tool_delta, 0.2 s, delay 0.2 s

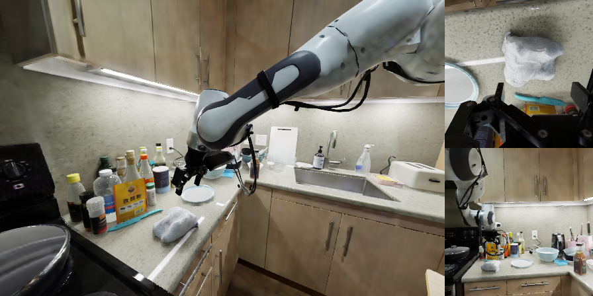R -117 254 469, -27 95 11, -51 -4 -86, 87. Camera 434, 1 21 98, 100 -3 0

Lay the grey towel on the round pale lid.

R494494514506503502501
